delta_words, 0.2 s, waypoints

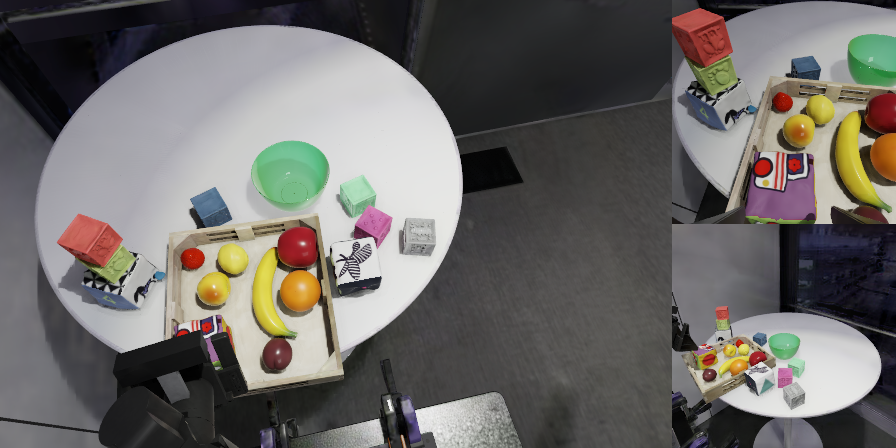R -198 642 125, -26 50 82, 95 0 30, 74. Camera 766, 0 88 48, 100 0 0

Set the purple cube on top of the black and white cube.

R left 3 down 12 near 2 tipnear 1 tipright 1 close 1
